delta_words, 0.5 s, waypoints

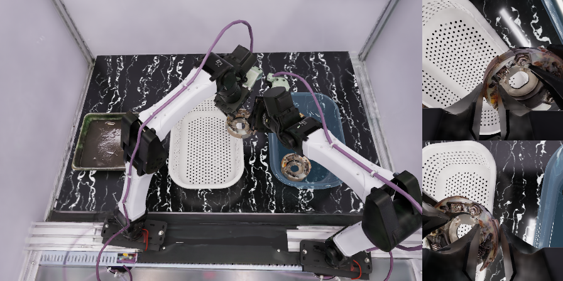R 100 785 497, -29 60 74, 94 30 12, 28. L 28 777 513, 24 94 25, 77 -3 -64, 19. Camera 973, -4 88 48, 100 4 0

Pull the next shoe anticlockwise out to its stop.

R left 3 up 13 near 2 tipaway 1 cw 2 tipleft 1 close 28 L left 5 down 2 away 1 tipleft 1 close 19
